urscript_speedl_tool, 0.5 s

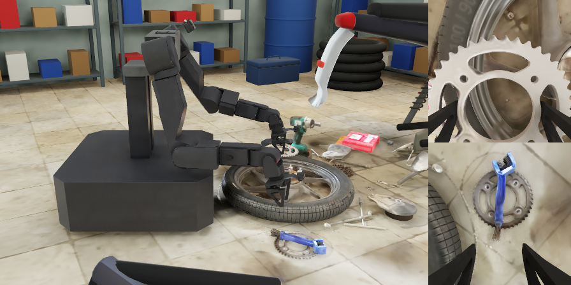R 253 736 1396, 29 95 -12, -41 1 -91, 54. L 337 752 1976, 28 96 -4, -18 1 -98, 94. Base. Camera 908, 0 34 94, 100 0 0

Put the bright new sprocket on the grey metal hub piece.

speedl(in_tool([0.000, 0.000, 0.000, 0.00, 0.00, 0.00]), a=5) # right
rq_move(116) # right
speedl(in_tool([0.016, 0.123, -0.003, 0.10, -0.01, -0.33]), a=5) # left
rq_move(119) # left
set_base([0.000, 0.000, 0.002])
